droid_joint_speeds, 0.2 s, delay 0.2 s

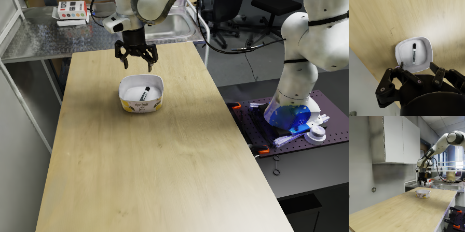R joints 3 10 -21 -120 3 128 -85, 541 -178 145, -1 0 -100, -90 43 0, 88. Camera 568 590 639, -15 -70 -70, -98 21 0

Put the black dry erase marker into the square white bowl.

[0.00, -0.01, 0.00, 0.00, -0.01, -0.03, 0.02, 0.00]
